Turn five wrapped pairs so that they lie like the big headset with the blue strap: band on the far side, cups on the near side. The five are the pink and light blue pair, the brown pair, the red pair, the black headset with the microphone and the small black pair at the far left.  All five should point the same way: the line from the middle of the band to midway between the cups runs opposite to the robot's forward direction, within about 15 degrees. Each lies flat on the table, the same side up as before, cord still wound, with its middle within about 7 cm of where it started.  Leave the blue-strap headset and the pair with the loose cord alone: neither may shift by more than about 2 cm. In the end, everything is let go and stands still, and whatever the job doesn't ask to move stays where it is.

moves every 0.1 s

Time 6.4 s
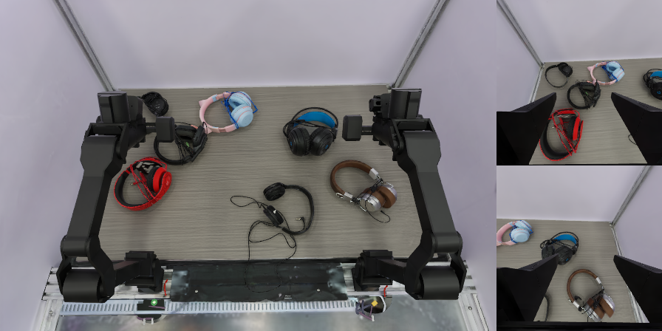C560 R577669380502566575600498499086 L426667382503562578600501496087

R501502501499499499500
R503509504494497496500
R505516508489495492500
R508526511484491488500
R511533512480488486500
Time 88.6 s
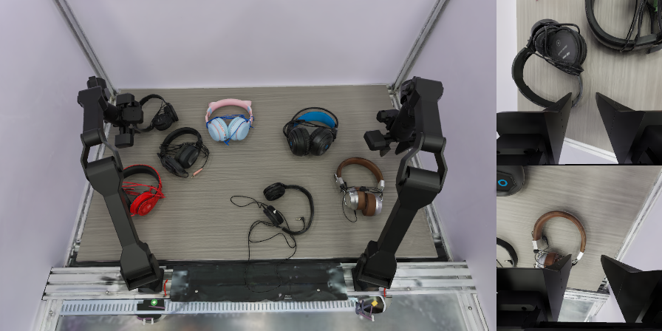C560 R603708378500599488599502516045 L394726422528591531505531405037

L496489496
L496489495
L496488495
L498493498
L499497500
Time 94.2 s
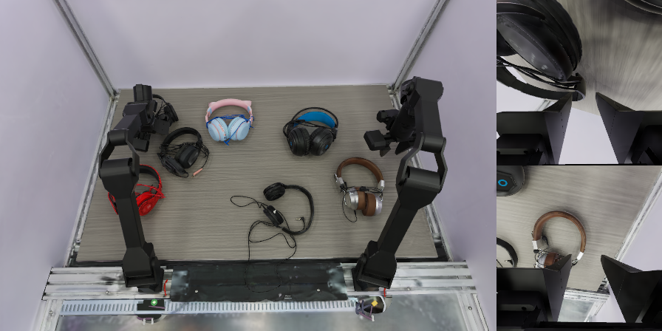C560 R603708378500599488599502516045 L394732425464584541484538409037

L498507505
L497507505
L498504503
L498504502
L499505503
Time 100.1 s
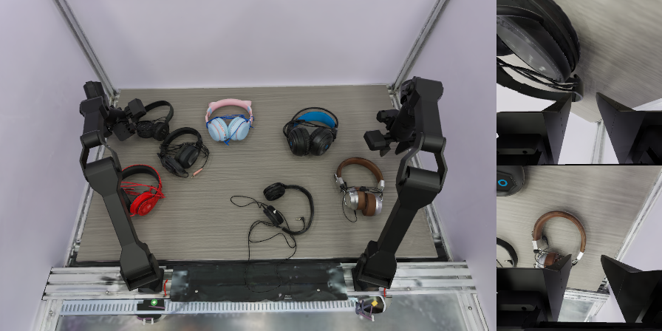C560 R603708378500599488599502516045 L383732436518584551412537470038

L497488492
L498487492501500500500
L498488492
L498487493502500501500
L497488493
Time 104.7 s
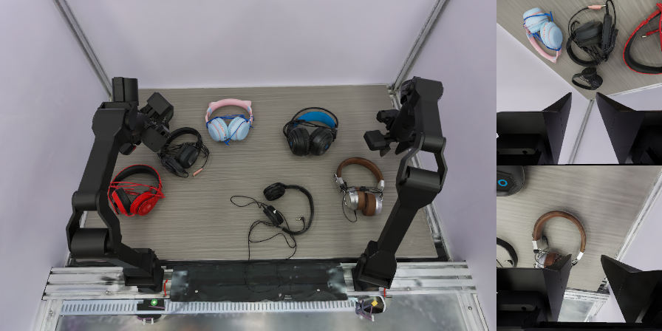C560 R603708378500599488599502516045 L422681391500580560428542444038

done
